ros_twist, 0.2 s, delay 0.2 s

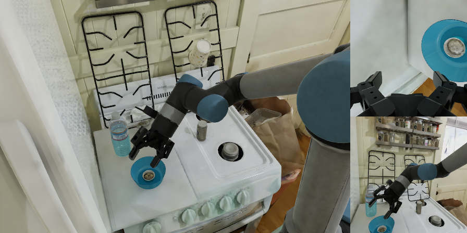R 421 359 166, -21 75 -63, -14 -66 -74, 85. Camera -51 533 815, 62 -39 -68, -53 -85 0

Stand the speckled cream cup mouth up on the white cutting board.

twist: {linear: {x: 0.146, y: -0.092, z: 0.105}, angular: {x: 0.91, y: 0.45, z: -0.74}}
gripper: {position: 0.085}
